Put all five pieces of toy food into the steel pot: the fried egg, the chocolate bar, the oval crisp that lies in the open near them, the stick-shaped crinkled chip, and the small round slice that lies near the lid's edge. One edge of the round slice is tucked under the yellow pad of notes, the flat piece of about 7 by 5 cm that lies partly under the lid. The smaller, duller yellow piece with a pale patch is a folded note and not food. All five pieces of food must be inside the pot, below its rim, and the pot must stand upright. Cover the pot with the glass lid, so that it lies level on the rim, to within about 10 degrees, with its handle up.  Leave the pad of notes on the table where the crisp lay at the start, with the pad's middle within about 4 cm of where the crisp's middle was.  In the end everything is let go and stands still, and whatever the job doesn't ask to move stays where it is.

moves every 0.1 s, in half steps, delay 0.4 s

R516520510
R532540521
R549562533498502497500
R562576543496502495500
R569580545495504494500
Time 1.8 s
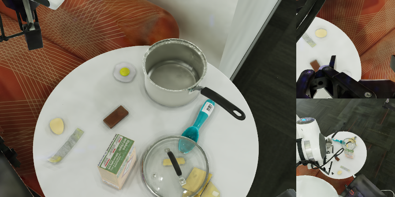C559 R432640376478596519467475591088e340538323

R558558538496502495500
R561556539496504495500
R564554544495506494500
R570562547494506492500
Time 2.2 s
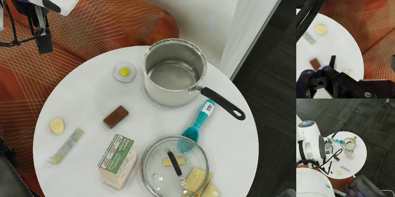C559 R437649379480597517468477592088e347538328

R559550540495506494500
R560556542494508492500
R564558544494508492500
R571564549493510491500
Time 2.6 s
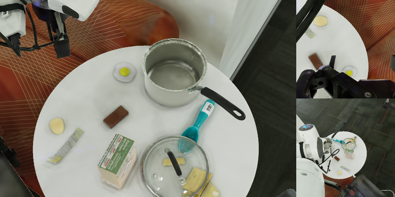C559 R443657383482597515468480593088e355539334

R559552543495508494500
R562558543495508494500
R564562544494508492500
R570570547493510491500
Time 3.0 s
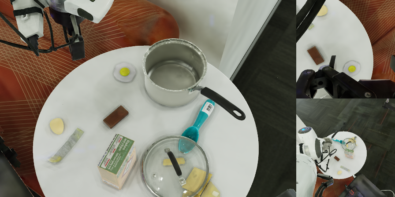C559 R450665387486598512469484594088e363541341

R558556541494508492500
R558562541494508492500
R560566542494508492500
R566574542494510489500
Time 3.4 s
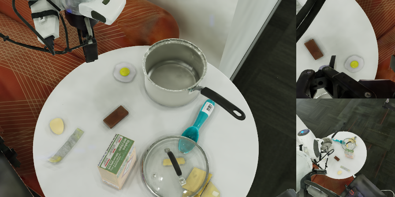C559 R457675392490599509471489595088e371546349

R557560537495508491500
R556566535494508492500
R554572537494508492500
R557576537494508489500
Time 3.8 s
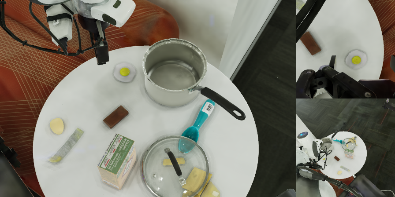C559 R462683396493600506473492596088e377550355

R550566532495508491500
R542564528497506492500
R536556523498506494500
R532548521499504496500
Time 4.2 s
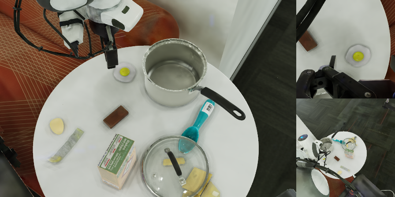C559 R467693400496600503476496597088e383556361

R529540518499504496500
R528534519501504494500
R525528519502504496500
R522524518502504496500
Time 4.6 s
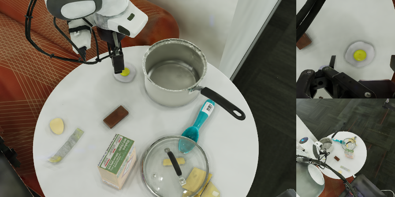C559 R471703402498600500477500597088e388563367

R521522517502504496500
R521522517502504496500
R521522517502504496500
R518516516503504498500
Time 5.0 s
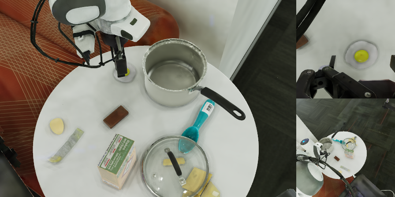C559 R472707403498600499477501597088e391566369

R517510515503504498500
R517506515503504498500
R515502513503504498500
R515502513503504498500
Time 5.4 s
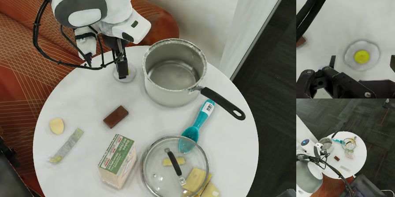C559 R473711403499600498477501597088e392569370

R514502512503504498500
R513502510
R509502505
R505502503
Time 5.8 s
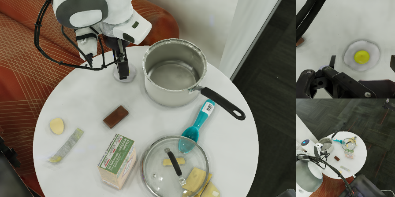C559 R473711403499600498477501597088e392569371

hold
hold
hold
hold
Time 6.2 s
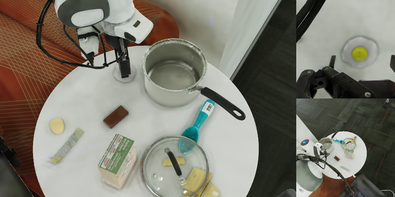C559 R475711405500600499479500598088e393570371

hold
hold
R500514500500504500500
R503528500500506500500
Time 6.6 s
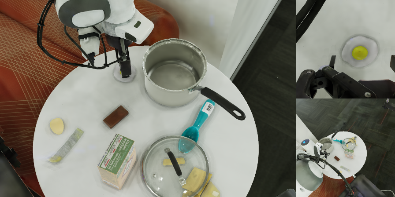C559 R475711405500600500479500598088e393571371

R503536500500508500500
R506540501500506500500
R507536502500506500500
R508530504
R508524504500506500500
R507522502
R507522502
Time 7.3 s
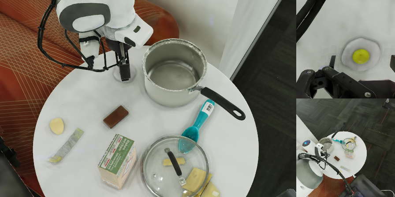C559 R475716405500600500483500598088e395573372

R507518502500504500500
R506512501
R504506502
R504504502
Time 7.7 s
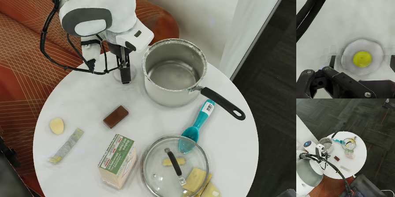C559 R476720405500600500485500599088e396576373

hold
hold
hold
hold
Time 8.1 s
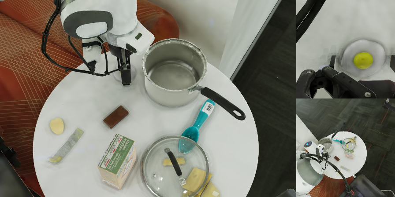C559 R476721405500600500486500599088e397577373

hold
hold
hold
hold
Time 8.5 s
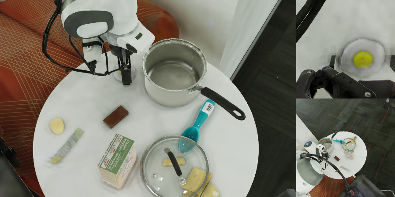C559 R476721405500600500486500599088e397577373

R500498500500500500460
R499498498500500500460
R499498498500500500460
R499498498500500500460
R496498495500500500460
R493500495500500500460
R495498497500500500460
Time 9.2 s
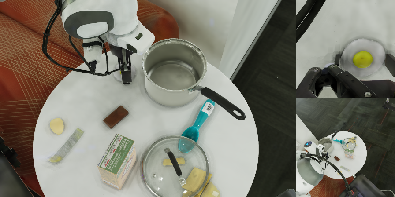C559 R477721406500600500486500599073e397577373

R495498497
R495498497
R495498497
R495498497
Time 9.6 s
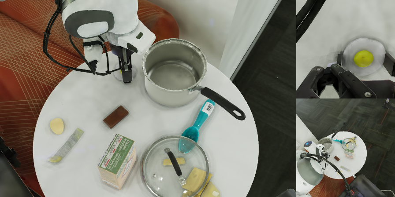C559 R477721406500600500486500599070e397577373

R495470497
R495444497
R495398497500492500490
R489360493498486501490
R480332488497480502490
R474320483495474504490
R477320477494472505490
R485328474494470505490
R513372467494472505490
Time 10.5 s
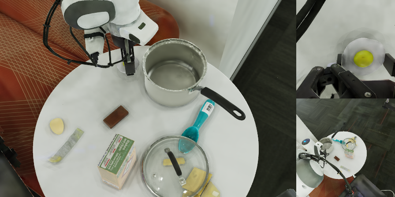C559 R480707408502600503484498599070e393570370

R539412462492476503490
R559448462492478503490
R576488461491478505490
R584516465491478505490
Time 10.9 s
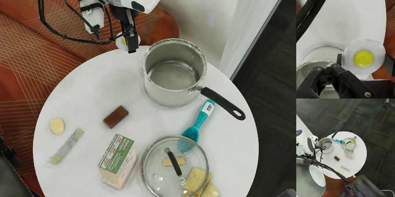C559 R481685407502600503474497597070e387560364

R588536469491478505490
R571538480494482505490
R563536489494486505490
R553528494497490505490
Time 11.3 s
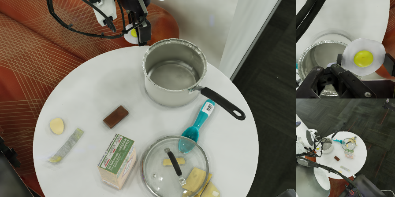C559 R490676402502600503465498594070e388560361

R546520497497490505490
R542516498497492505490
R534512499498492504490
R527510499499494506490
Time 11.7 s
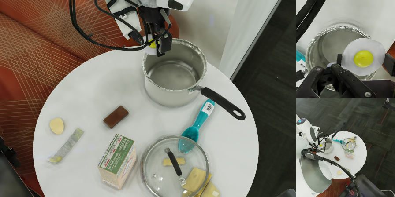C559 R499681399502600501460500592070e394566362

R523508500499494506490
R520508500499494506490
R518506501499494506490
R518506501499494506490
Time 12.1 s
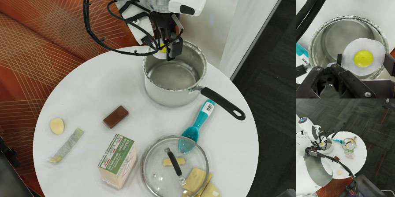C559 R505684398503600501459501591070e399571363

R512504503499494506490
R507502502499494506490
R502500503499494506490
R500498503499494506490
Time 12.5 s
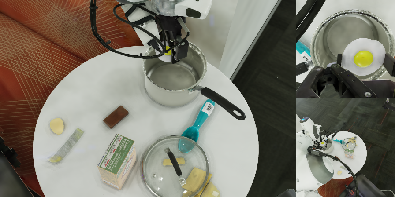C559 R508686397503600501458500591070e401574363

R498496504499494506490
R498496504499494506490
R500496503499496506490
hold
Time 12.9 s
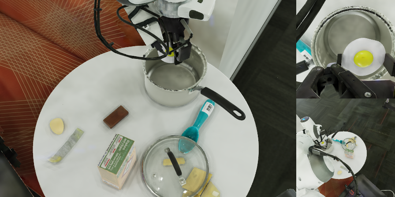C559 R509687397503600501458501591070e402576363

hold
hold
hold
hold
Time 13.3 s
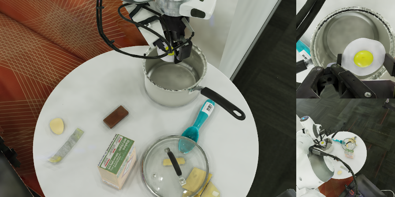C559 R509686397500600500456500590070e402576363

hold
hold
hold
R506526495
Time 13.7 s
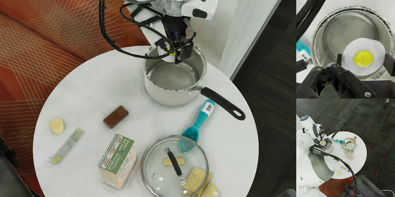C559 R509686397500600500456500590070e403577363

R514554489
R522578486
R524596489
R523604494
R521600501499500493490
R519572505501500492490
R519558508501500492490
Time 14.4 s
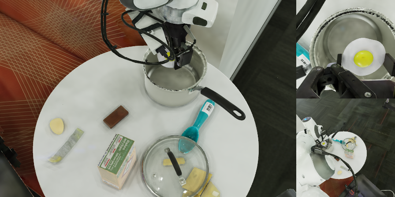C559 R509694395497600500456499590070e405581364

R519546508502500493490
R518540506502500493490
R517538505502500493490
R515534503502500493490
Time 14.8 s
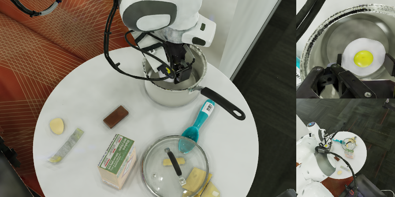C559 R509706394497600499456499590070e409588364

R515530503502498493490
R515526503501498494490
R515524503501498494490
R515524503499500493490
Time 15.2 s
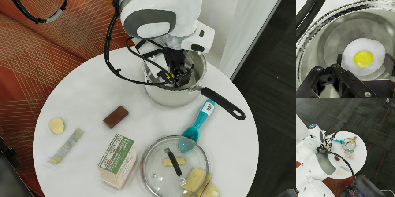C559 R510712395497600500457499590070e410592365

R515522503501500492490
R515516503501500492490
R514510505502500493490
R514506505501500494490
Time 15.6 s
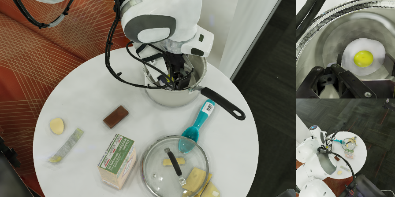C559 R510716395497600500456499590070e411594365

R514502505501500494490
R512502503501500494490
R511504501
R508504501
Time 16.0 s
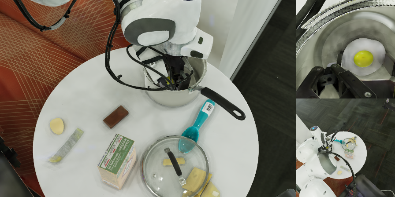C559 R510718395498600500456499590070e411596365

R506504501
R503502500
hold
hold
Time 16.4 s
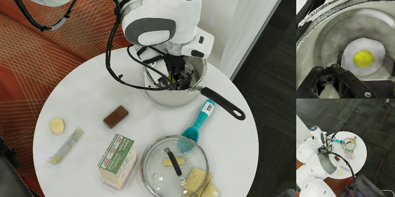C559 R511718395499600500456500590070e411596365

hold
hold
R497498500500500500514
R497496500500500500507
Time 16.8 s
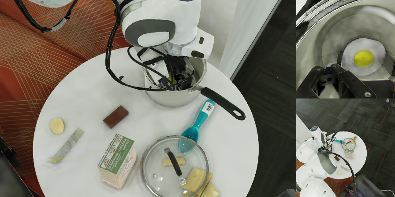C559 R512718395500600500456500590070e411596365

R497494500500500500507
R497492500
R496464498
R496438498
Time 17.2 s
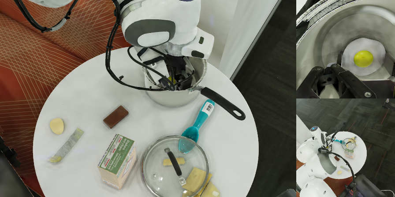C559 R512718395500600500456500590073e411596365

R491396495500494500500
R480362488498490501500
R452346471497484505500
R431340457495480507500
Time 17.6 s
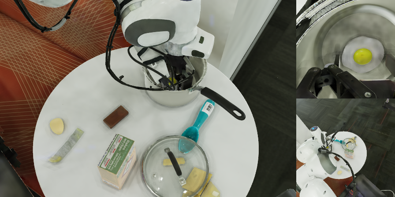C559 R512717396501600500456500590077e411595365

R428386457493484508500
R414416448493486508500
R403444441493486508500
R394454433493484508500
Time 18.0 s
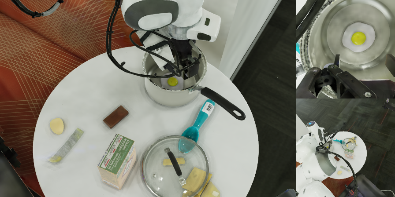C559 R514698396504600503452499587077e407585363

R389468429494484505500
R386478426494484502500
R384488426494484502500
R406492441496488501500
